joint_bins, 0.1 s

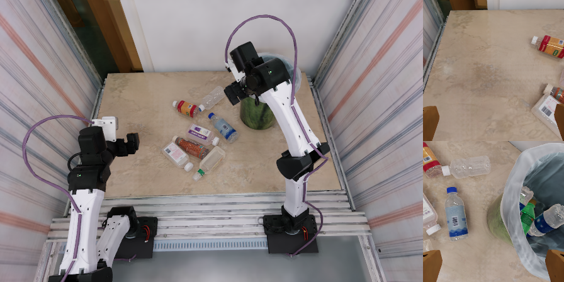R joints 31 113 143 -86 17 -8, 397 -123 345, 59 2 -80, 44 -84 31, 83. L joints 2 42 51 -43 1 -1, 257 313 264, 82 3 -57, 4 -100 0, 92. Camera -161 -1 969, 49 -1 -87, -2 -100 0

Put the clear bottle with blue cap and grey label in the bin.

142 134 120 126 133 136 230 128 128 128 128 128 128 255
